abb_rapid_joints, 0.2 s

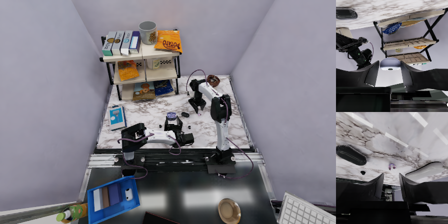R joints 17 131 110 -75 2 -15, 370 -205 52, -11 -7 -99, 53 -85 0, 47. L joints -78 105 65 -46 -67 103, 236 19 165, 91 17 -38, -12 98 15, 63. Camera -166 47 964, 49 0 -87, -1 -100 0
T_ROB_R: MoveAbsJ [17.0,131.5,109.9,-75.2,2.4,-14.8], vmax, fine, tool0;
T_ROB_R: g_MoveTo 46.8;
T_ROB_L: MoveAbsJ [-78.2,104.6,64.7,-46.4,-67.1,102.8], vmax, fine, tool0;
T_ROB_L: g_MoveTo 62.8;

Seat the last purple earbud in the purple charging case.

T_ROB_R: MoveAbsJ [16.9,131.9,110.2,-76.2,2.4,-15.0], vmax, fine, tool0;
T_ROB_R: g_MoveTo 47.1;
T_ROB_L: g_MoveTo 22.1;
